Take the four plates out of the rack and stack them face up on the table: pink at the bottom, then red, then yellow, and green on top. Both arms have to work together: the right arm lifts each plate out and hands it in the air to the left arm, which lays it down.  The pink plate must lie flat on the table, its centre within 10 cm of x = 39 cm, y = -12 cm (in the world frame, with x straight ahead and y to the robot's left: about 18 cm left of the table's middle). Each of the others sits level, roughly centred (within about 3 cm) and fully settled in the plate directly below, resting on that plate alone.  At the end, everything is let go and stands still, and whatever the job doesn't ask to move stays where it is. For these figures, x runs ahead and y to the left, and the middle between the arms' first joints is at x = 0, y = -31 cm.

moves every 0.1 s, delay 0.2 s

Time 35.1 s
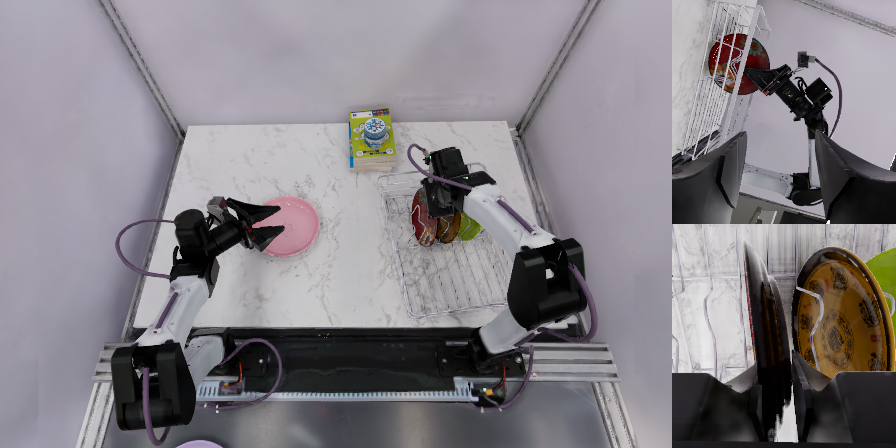C560 R554713382504589545599491509013 L457682364573516566491406532056

R500501498
R500501498
R500501498
R500501498
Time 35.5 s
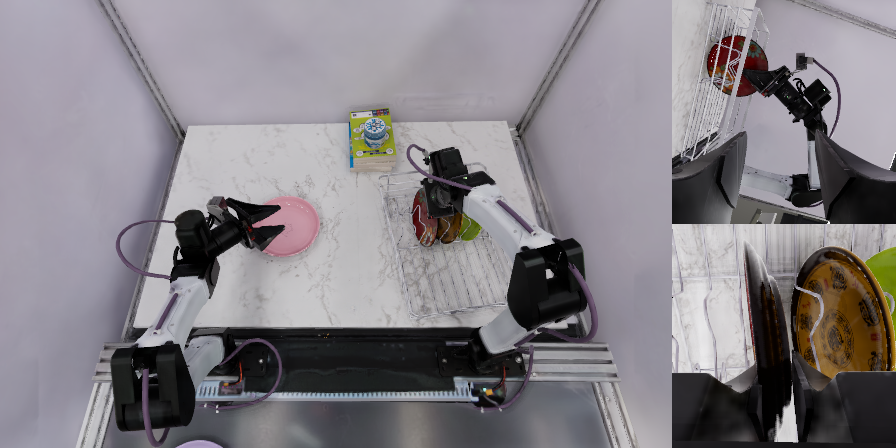C560 R554712382505589546599490509013 L457682364573515567491406531056

R500501498
R500501498
hold
R499501499
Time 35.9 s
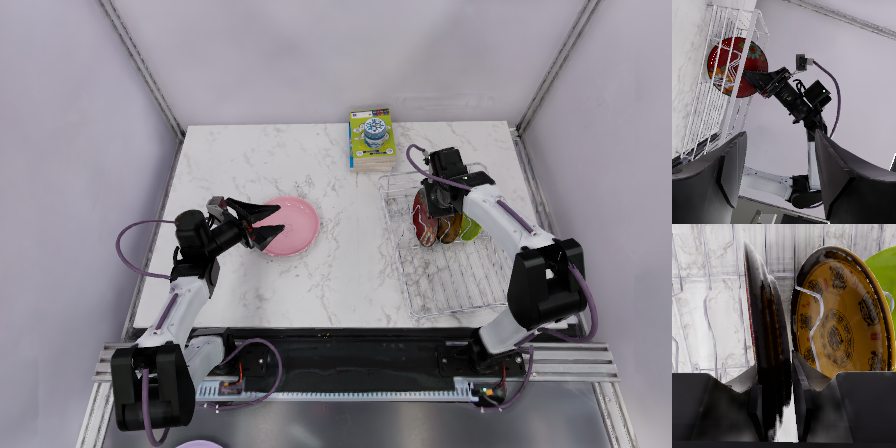C560 R554712382506589545599489508013 L457682364572515567491405531056

R498501499
R498501499
R500495499
R502490499
R504478500
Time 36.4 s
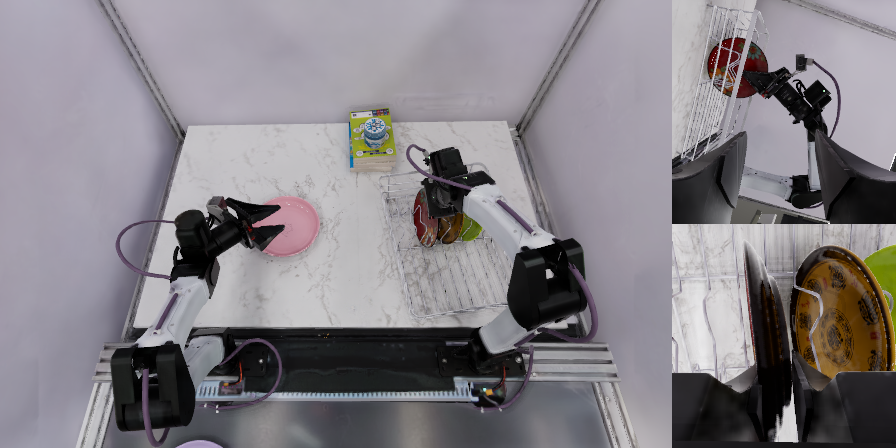C560 R554712382507589545599489508013 L457682364572515567491405531056

R504466503
R504452508504499504490
R503442514506499505490
R503433518509499506490
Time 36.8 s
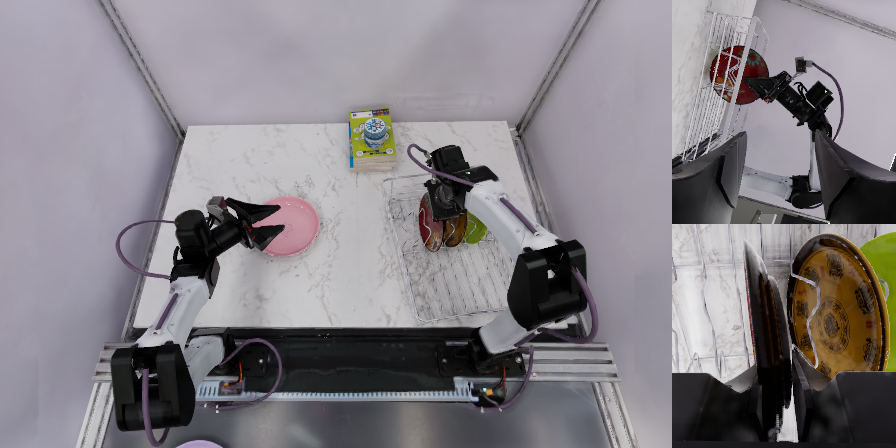C560 R557710377510592538599485509013 L457682364572515567491405531056

R503429520510499506490
R502437519509499506490
R499445517508499506490
R493465515507498507490
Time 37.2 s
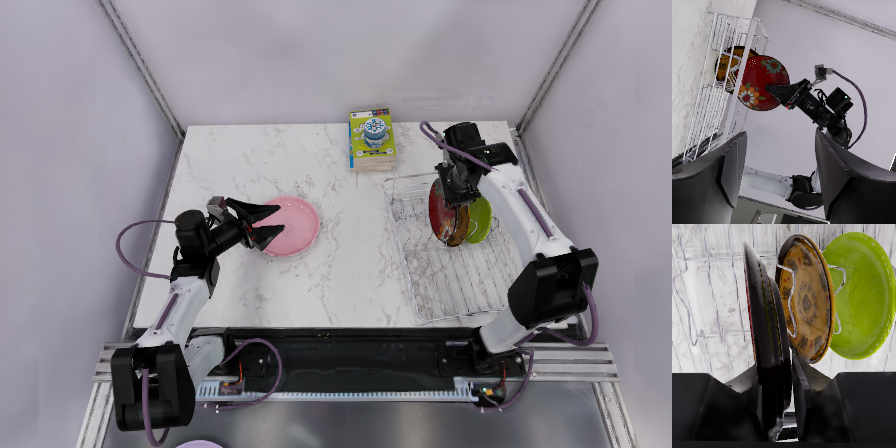C560 R561693378511592538598484508014 L457682364572515567491405531056

R489478515508498508490
R478479517508498512490
R467472521510499515490
R451462524511499521490
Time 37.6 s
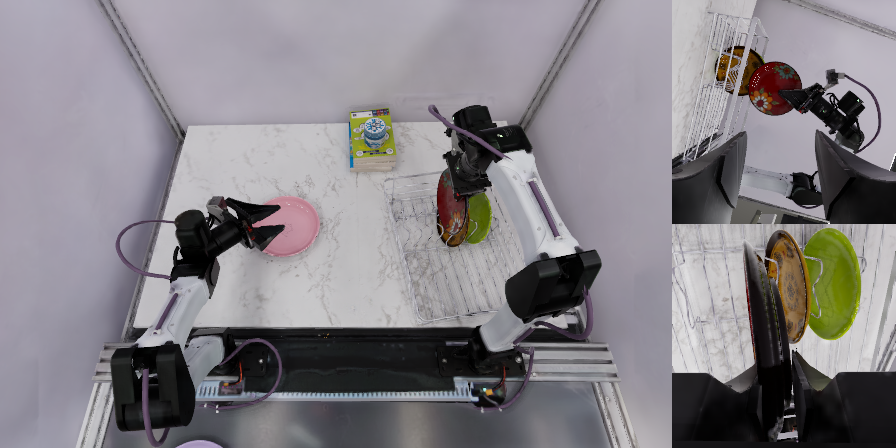C560 R564685376513593535598483509014 L457682364572515567491405531056

R437456523511499526490
R427460519509499530490
R424467517507499531490
R434475514506500529490
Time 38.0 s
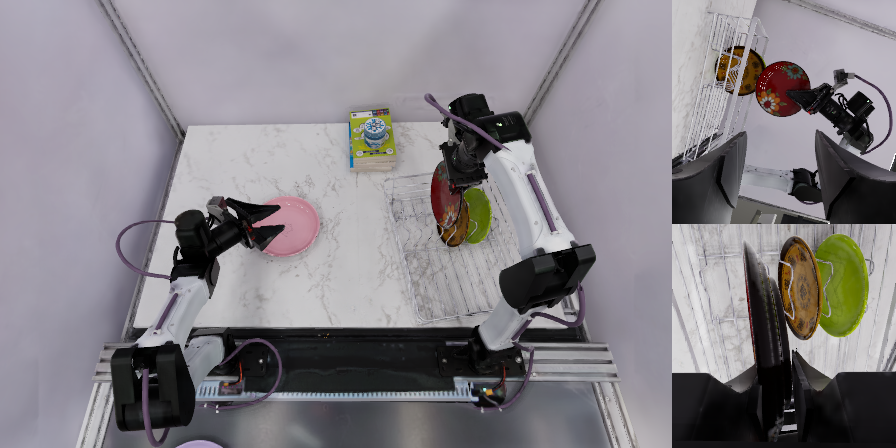C560 R557678379508593535599489508014 L457682364572515567491405531056

R433481514506500529490
R430483515507500530490
R429483517508500531490
R425485520509499532490
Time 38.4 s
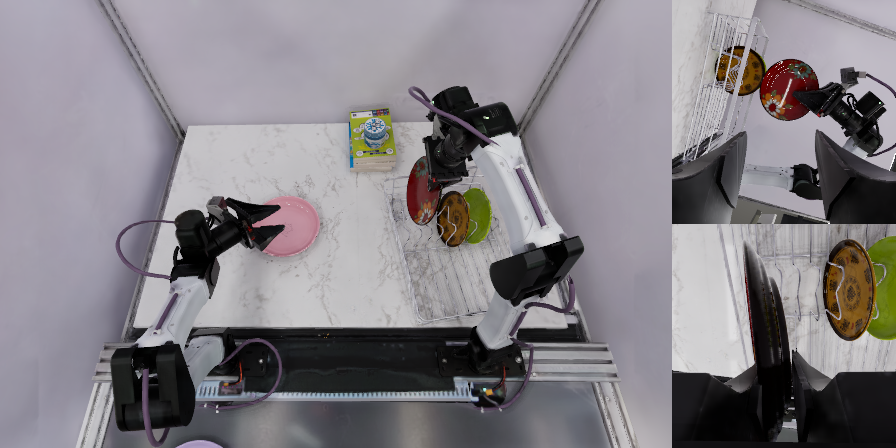C560 R545676378496595532600502507014 L457682364572515567491405531056

R424489521508499533490
R424490521508499532490
R422487521509499533490
R420484522509499534490
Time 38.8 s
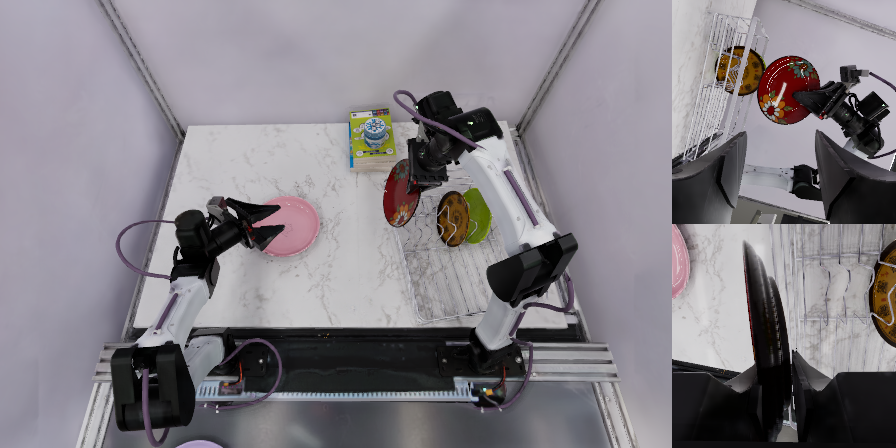C560 R533678377483594530599516504014 L457682364572515567491406531056

R433480521509499530490
R435478520509498530490
R434478519509498531490
R431480517508497531490
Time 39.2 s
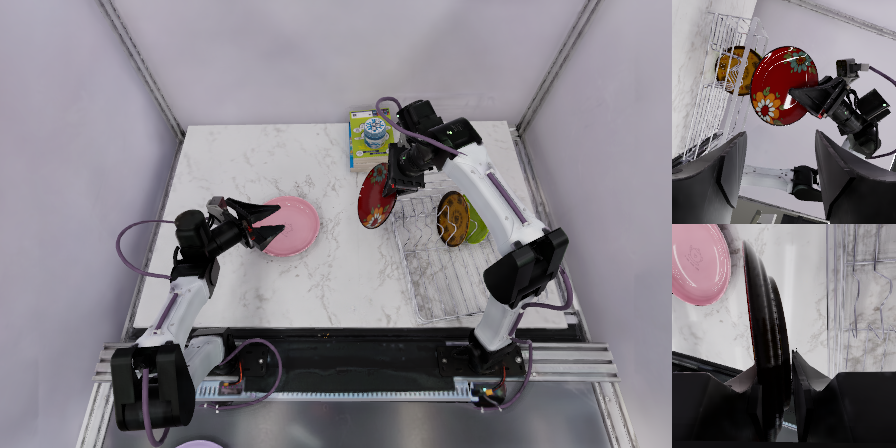C560 R520681378472591530596529502013 L457682364572515567491406531056

R431479515508497531490
R435474515509496530490
R446473515509497527490
R451471514509496525490
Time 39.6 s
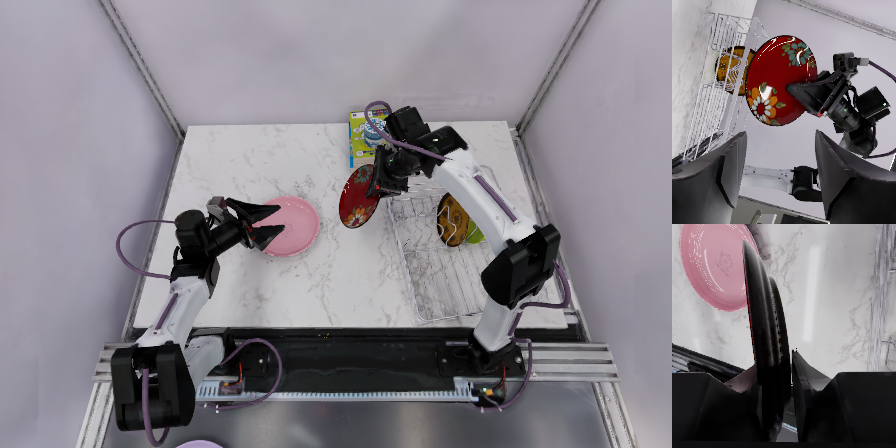C560 R510684379462588530592540499013 L457682364572515567491406531056

R453471513509496524490
R454473512508495523490
R455474510508495522490
R457474510508494522490
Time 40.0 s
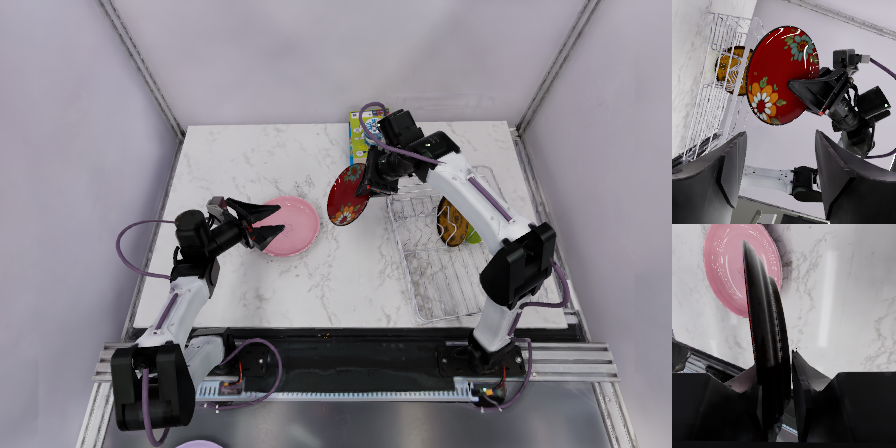C560 R505684380457584532589546498013 L457682364572515567491406531056

R458473509508494522490
R458472508508494522490
R460471508508494521490
R463471507508494520490
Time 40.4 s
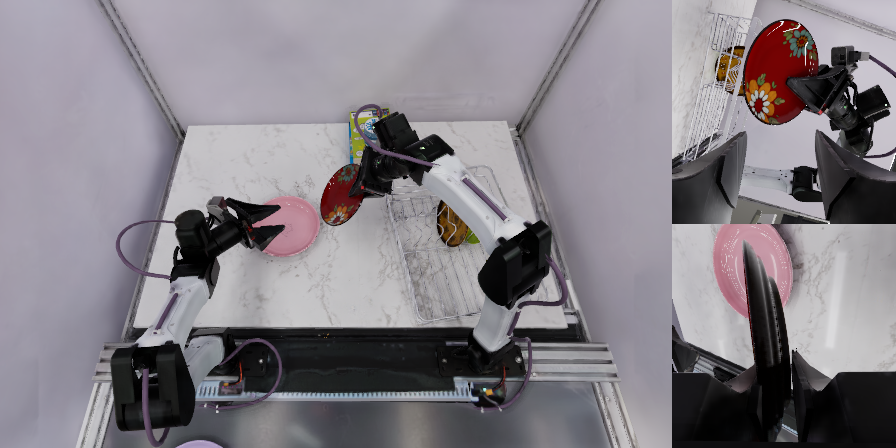C560 R501685381454583532587549497013 L457682364572515567491406532056

R466470507508494519490
R468471507508494518490
R469471507508494518490
R469471507508494518490
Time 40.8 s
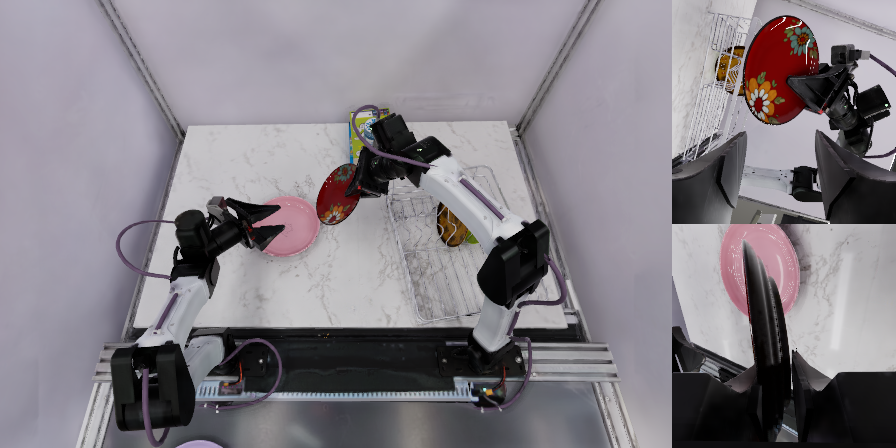C560 R500685381452582533586551497013 L457682364572515567491406532056

R471472507508494517490
R475474507508494515490
R480477508508495512490
R485481508507497510490
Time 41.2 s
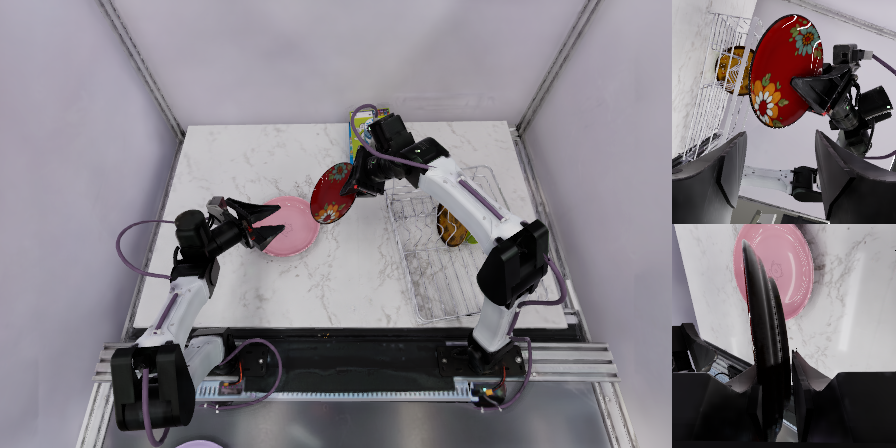C560 R496683381447579532583556499013 L457682364572516567491406532056

R490484508506498507490
R493488508505499505490
R496492506504500503490
R498494505503500501490
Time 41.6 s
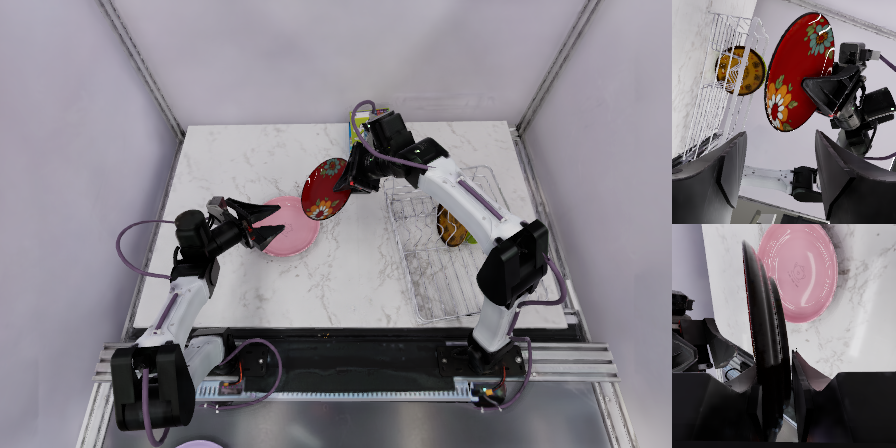C560 R492680382440573532578563503013 L457682364572516567491406532056

R500496503
R501498502
R501498502
R501498502
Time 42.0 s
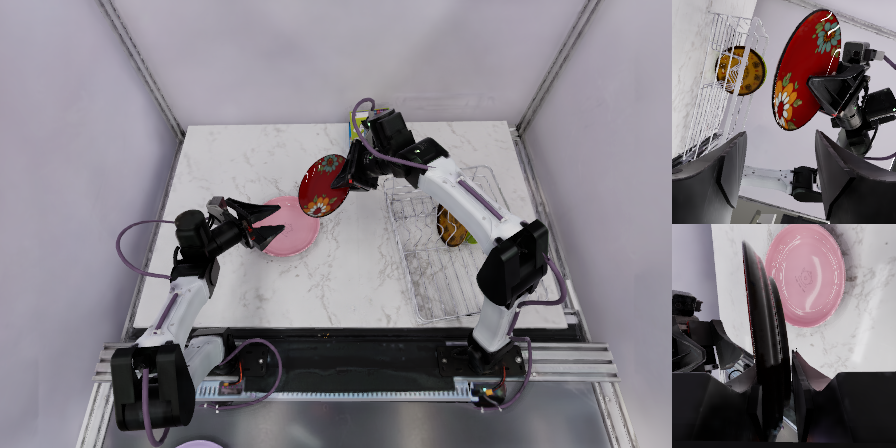C560 R491678383438571534576564505013 L457682364572516567491406532056

R501498502
R501498502
R501499501
R502501500
R502502500
R502502500
R502502500
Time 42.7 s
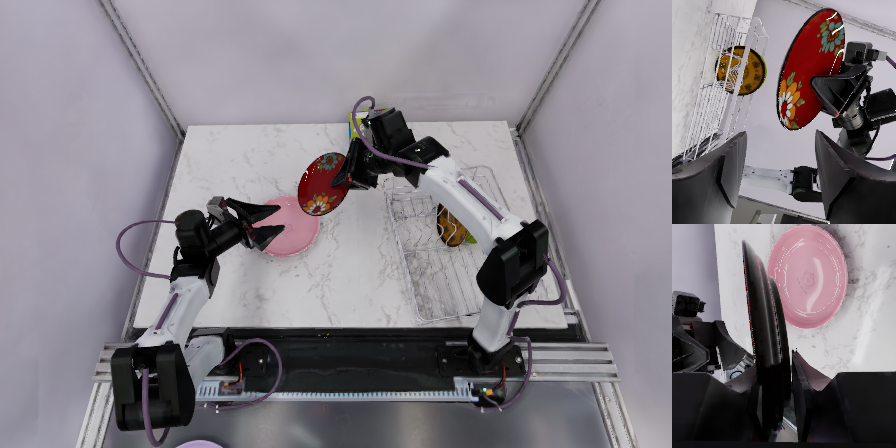C560 R491677383438570534576565505013 L457682364572516567491406532056

R501502500
L509501502500500499500
L517503504500500498500
L526504508501499497500
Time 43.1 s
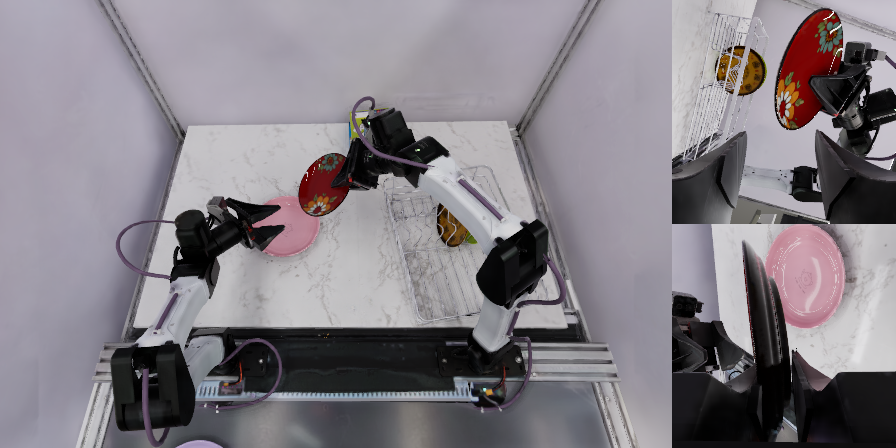C560 R492678383439571534577564505013 L457682364573516567491406532056

L526504513503497497500
L520501516504494497500
L514497518505493498500
L509494518506492499500
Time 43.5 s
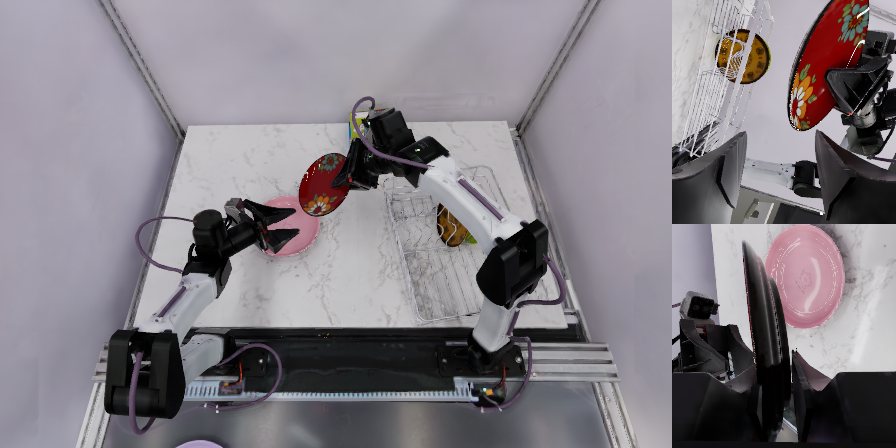C560 R492678383439571534577564505013 L467685364577516562491407536056

L507493517506493499500
L506493516506494499500
L505491515506494499500
L504489514506495499500
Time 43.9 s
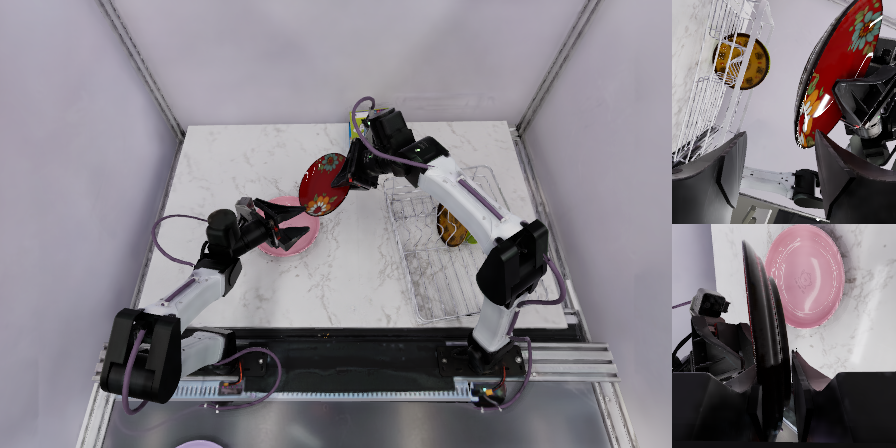C560 R492678383439571534577564505013 L472687367576516563489407536056

L504487514507495499500
L504486515507495499500
L503485515507496499500
L501483514508496499500
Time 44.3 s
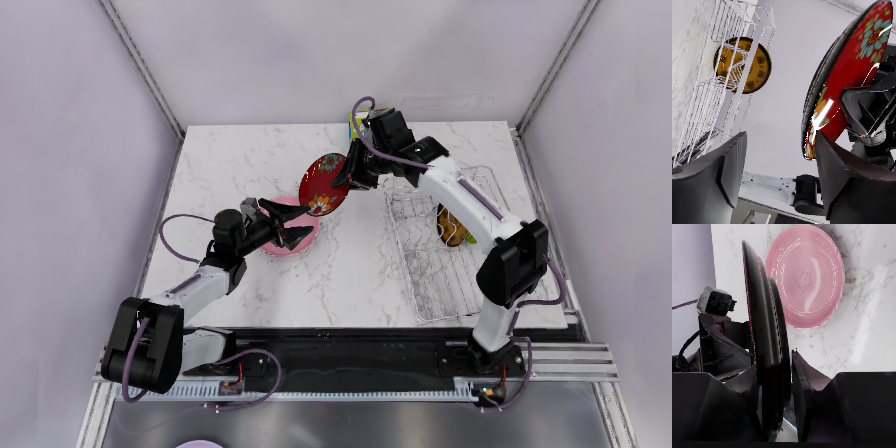C560 R492678383439571534577564505013 L474689368576517563489408537056

L499480513508496499500
L499479512509496499460
L499479512508496499460
L499481511508496499460
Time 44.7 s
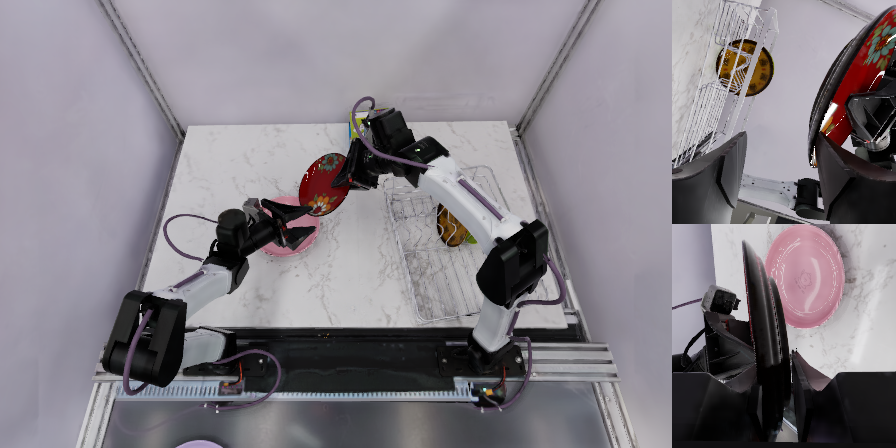C560 R492678383439571534577564505013 L475690369575517564489408538050

R499496501 L499490506504497500482
R499496501 L499493504503498500489
R499496501 L499496502
R499497500 L500496502
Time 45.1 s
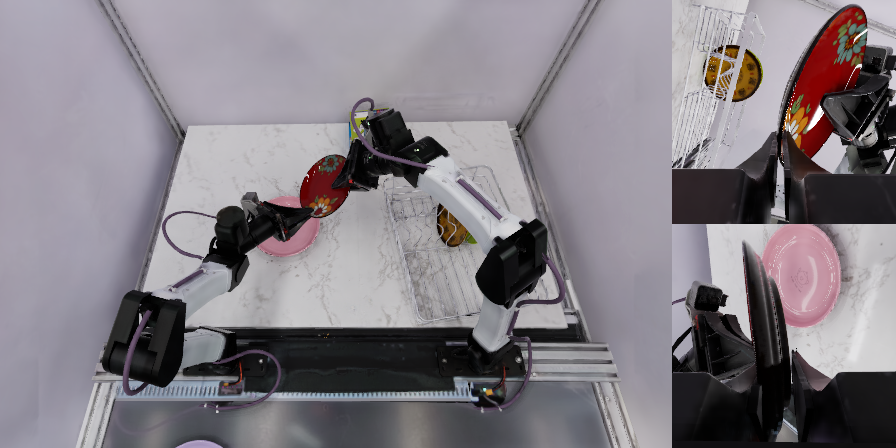C560 R492679383440572534578563505013 L474686371574513566487406533004

R500497500 L500497502
R500498500 L500497501
R500498499
R500499498
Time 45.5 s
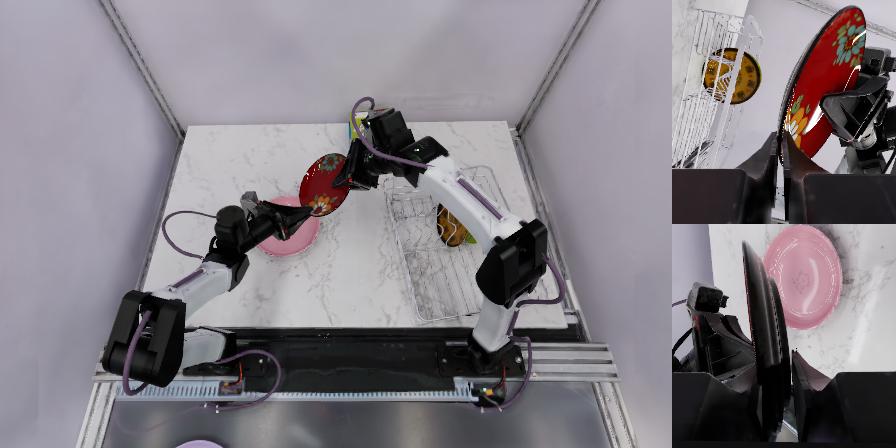C560 R492678383439571535577563505013 L474685371573512567487406532004

R500499498
R500499498
R500499498
R500499498
R500499498
R500499498
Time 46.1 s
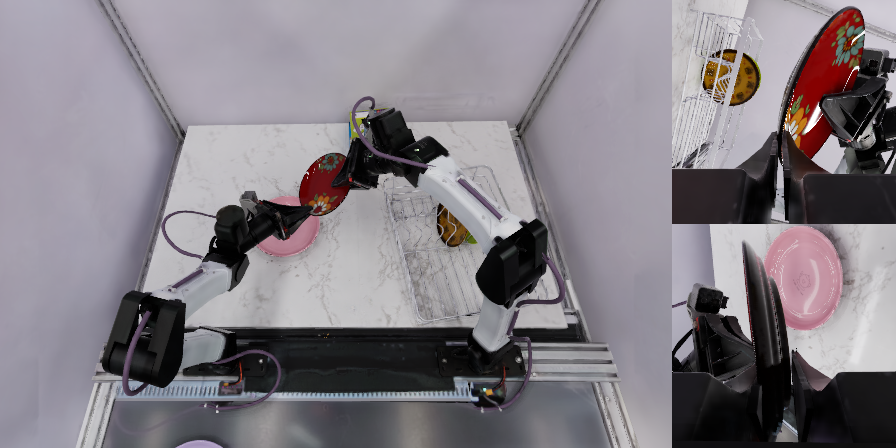C560 R492678383439571535577564505013 L474685372573513568487406532004

R500499498
R500499498
R500499498
hold
R500500498500500500540
R500500498500500500540
R500500498500500500538
R501500499501500500506 L498500501
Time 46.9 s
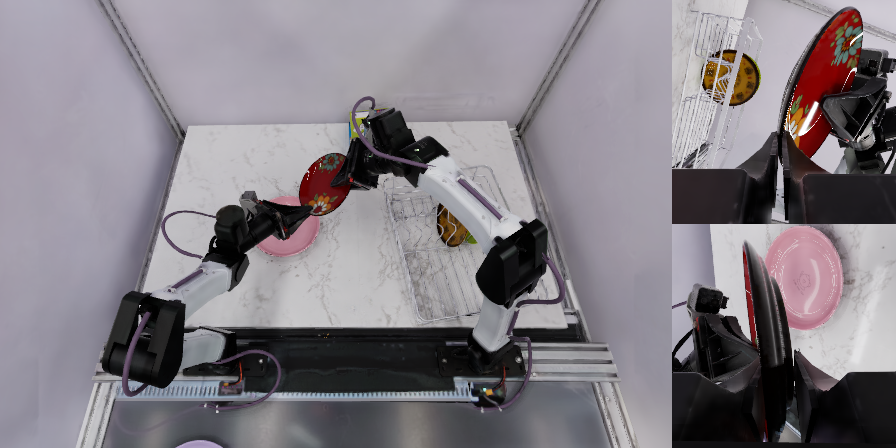C560 R492678383439571535577564504033 L474685372573513567487406532003

R501502500 L497499501
R501504501 L497499501
R501503502 L497499501
R500503502 L498499501
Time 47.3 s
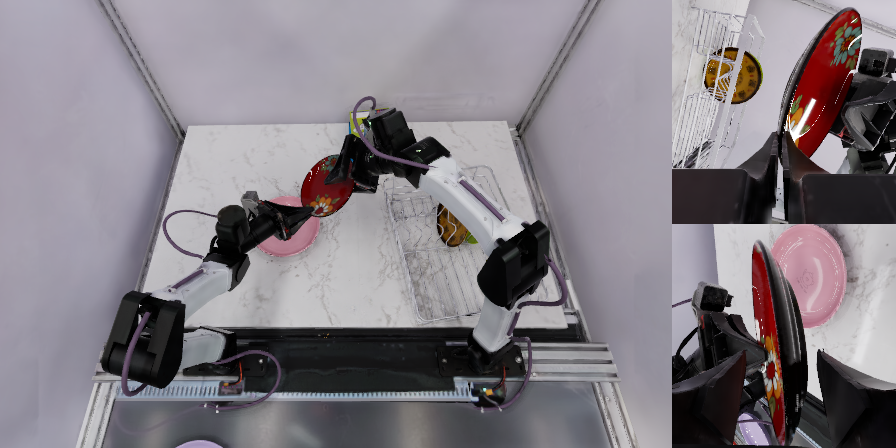C560 R492677383438571535576565505055 L475685371573513567488406532003

R500502502
R500502502
R508494497
R515487492
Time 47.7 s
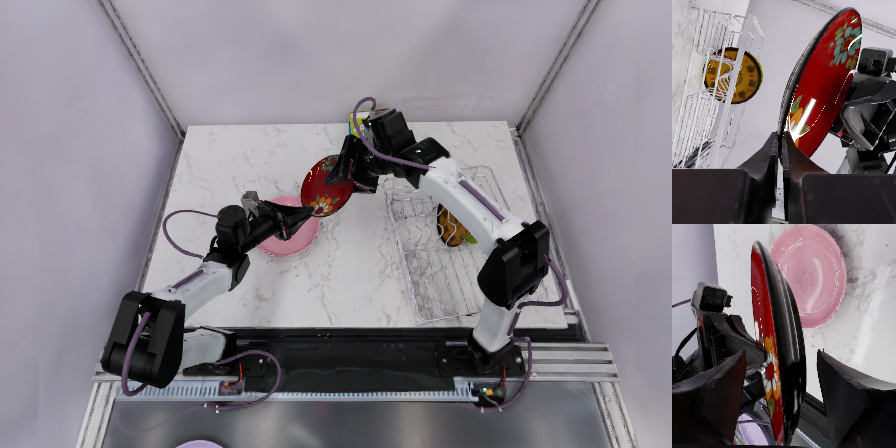C560 R492677383438570535576565505055 L475685371573513567488406532003

R527479486500500498500 L491503501500500503498
R537475482500500496500 L482506501499500507498
R534480484499500496500 L482507501499500508498
R540492489499500492489 L477511500497501513498
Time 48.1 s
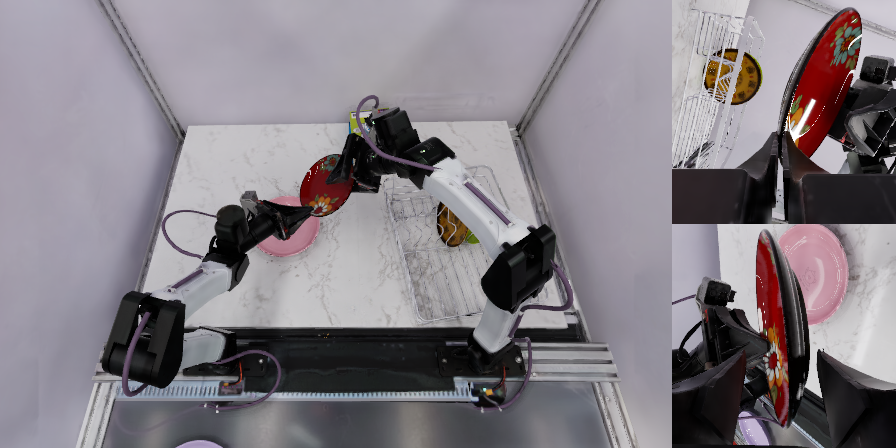C560 R494673380438570536576565506055 L473685372572513568488406531003

R544501492498499488489 L475515499496503516498
R541506494498499487492 L475517498495504516498
R545508496500500485500 L473521497494504517498
R547508497502500483500 L476524493493505517498
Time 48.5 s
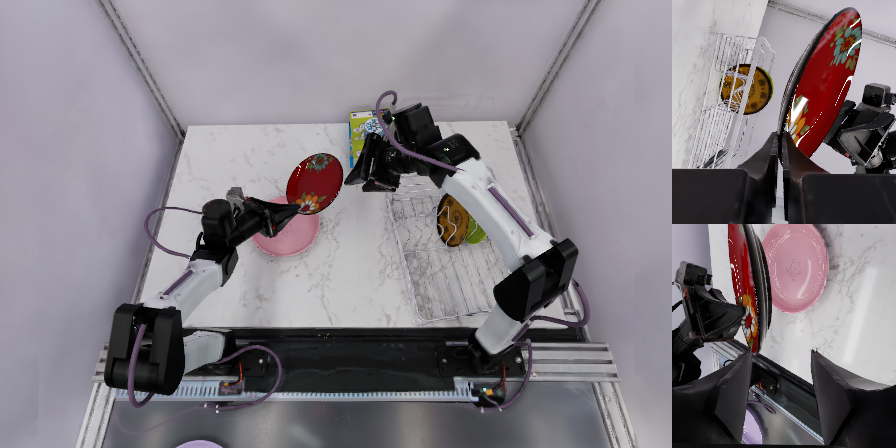C560 R504670377442573536580560506045 L465686374569520570497405531003

R551509498503500481500 L476524492493506518498
R555513500503501480500 L473523493493505518498
R556518500502501478500 L473523493492505518498
R555520499501501478500 L474525493491505517498
